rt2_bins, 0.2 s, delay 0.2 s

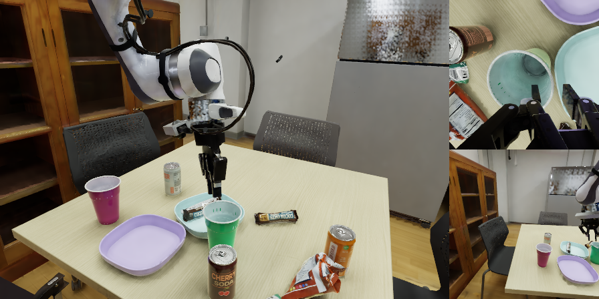R 512 -98 149, -20 -20 -96, 68 68 -28, 30. Camera -14 -329 481, 87 34 -36, 38 -93 2

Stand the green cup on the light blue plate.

0 127 127 117 128 128 128 174
